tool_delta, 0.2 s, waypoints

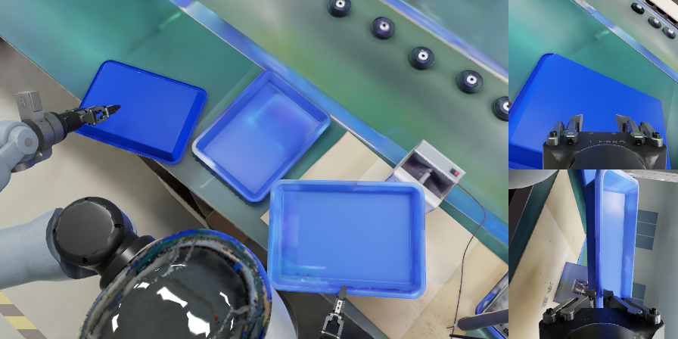R 194 945 20, 36 17 92, -14 -96 23, 9. L -381 1004 488, 41 68 60, 90 -41 -15, 49. Camera 1093, 0 95 30, 100 0 0

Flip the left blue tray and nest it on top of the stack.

R513511527494509498491 L478496481493504490501
